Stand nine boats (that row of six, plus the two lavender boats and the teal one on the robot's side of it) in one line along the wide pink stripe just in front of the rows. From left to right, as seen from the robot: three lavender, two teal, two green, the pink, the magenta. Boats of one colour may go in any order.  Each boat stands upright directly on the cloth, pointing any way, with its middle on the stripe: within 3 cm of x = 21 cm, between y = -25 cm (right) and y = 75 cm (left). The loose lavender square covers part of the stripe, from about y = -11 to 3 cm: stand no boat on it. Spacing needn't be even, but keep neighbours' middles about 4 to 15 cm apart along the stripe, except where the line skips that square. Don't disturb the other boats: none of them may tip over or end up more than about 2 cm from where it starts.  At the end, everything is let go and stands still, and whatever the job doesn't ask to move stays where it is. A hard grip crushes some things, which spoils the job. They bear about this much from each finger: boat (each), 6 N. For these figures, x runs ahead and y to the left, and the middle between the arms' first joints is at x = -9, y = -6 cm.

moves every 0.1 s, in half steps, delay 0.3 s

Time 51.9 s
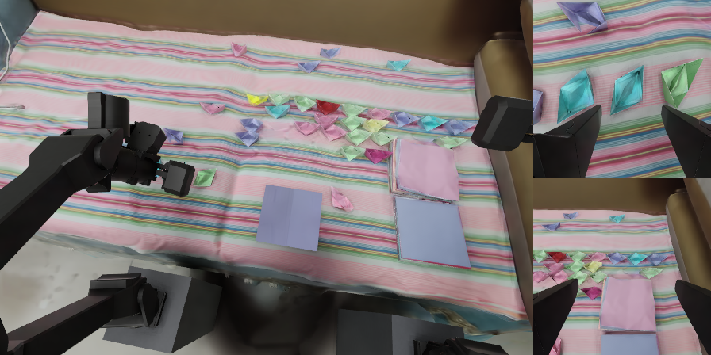C565 R592580314511564576599501484086 L442635318512592537595500469053

hold
L504498505
L510490517498506501500
L523484533497514502500
L535480549495522504500
L547480559494528505500
L560482570492532506500
L573488573490534507500
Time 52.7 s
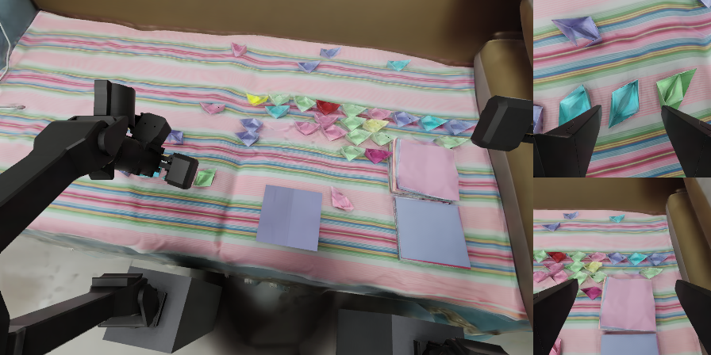C565 R592580314511564576599501484086 L445633323513593535593500463053

L581496574490536507500
L588504569492538506500
L590514560492536506500
L589518551493534508500
L583522540495530506500
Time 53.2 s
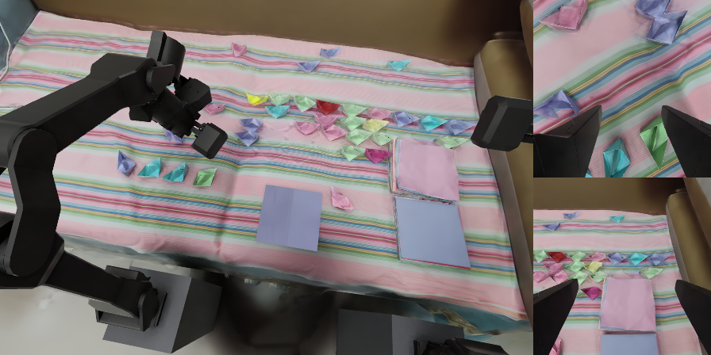C565 R592580314511564576599501484086 L462630341517596523578501438053

L570522530496526505500
L554520519495518504500
L533512510497510502500
L512504503
hold
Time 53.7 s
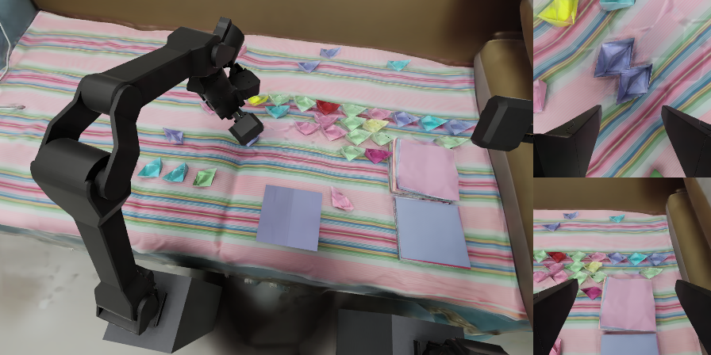C565 R592580314511564576599501484086 L482636351518598513559500419053

hold
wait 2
L499512498
L500524500
L499530498
L499524498500502500500
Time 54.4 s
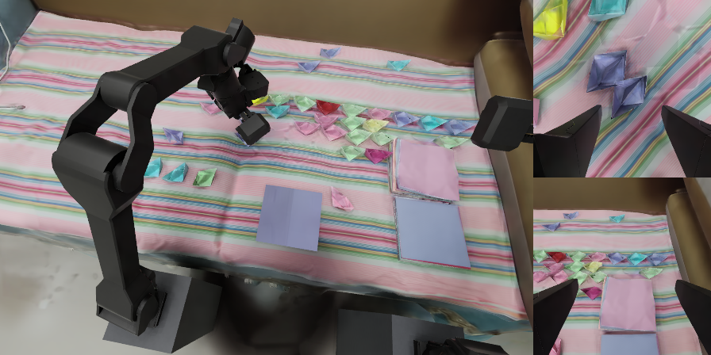C565 R592580314511564576599501484086 L485637352518598511557499418053

L503524500
L504526505
L506530505
L505530504
L505524504
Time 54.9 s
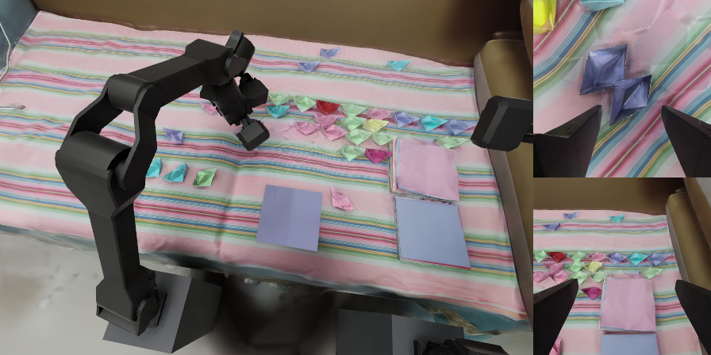C565 R592580314511564576599501484086 L485643352518598511556500417053

L504520502
L504518502
L504514502
L501510502
L500504500
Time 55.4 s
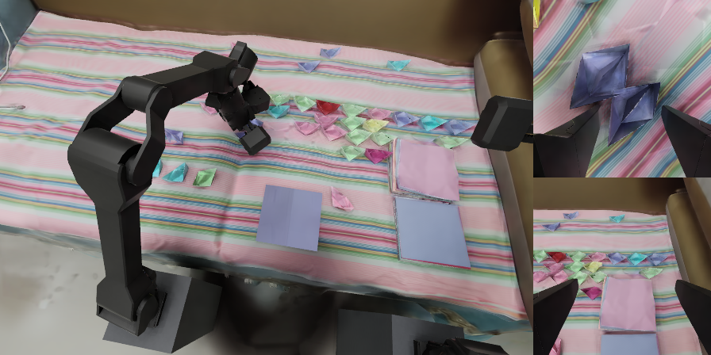C565 R592580314511564576599501484086 L486649353518598511556500417053

L500502500
L502502499500500500492
L502498499500500500492
L500498500500500500493
hold
L501494502
